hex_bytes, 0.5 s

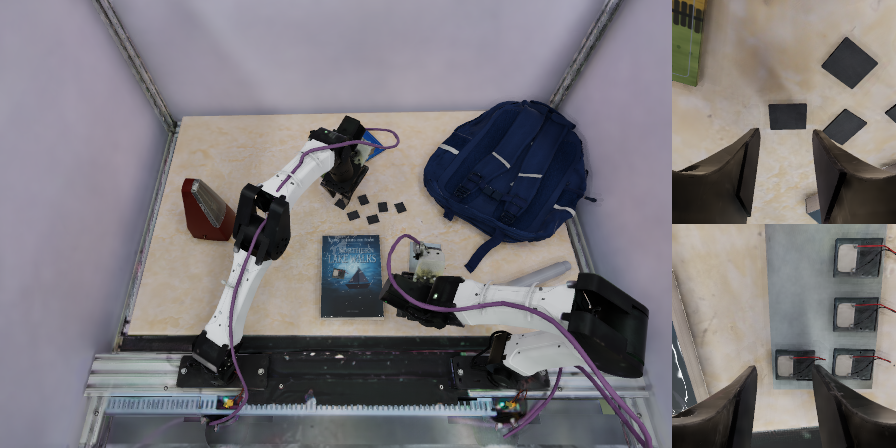R 154 940 302, 3 84 54, 99 5 -13, 39. L -16 933 608, 16 96 22, 83 -1 -56, 39. Camera 970, -3 87 49, 100 3 0

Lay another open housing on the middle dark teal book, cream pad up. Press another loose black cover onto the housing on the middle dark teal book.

7F47F77FA81380B7E89038057FA802800800800914
